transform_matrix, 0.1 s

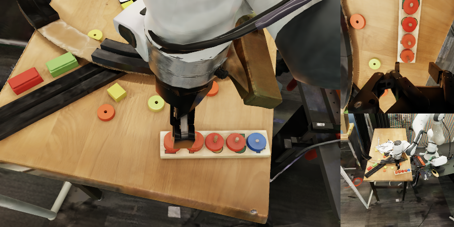R 505 186 117, 0 0 -100, -5 100 0, 53. Camera 519 388 544, 0 -46 -89, -100 -1 0
matrix: -0.999 -0.046 0.000 0.505 -0.046 0.999 0.005 0.186 -0.001 0.005 -1.000 0.117; gripper: 0.053

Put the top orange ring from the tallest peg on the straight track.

matrix: -0.999 -0.040 0.002 0.512 -0.040 0.999 0.004 0.183 -0.002 0.004 -1.000 0.083; gripper: 0.054
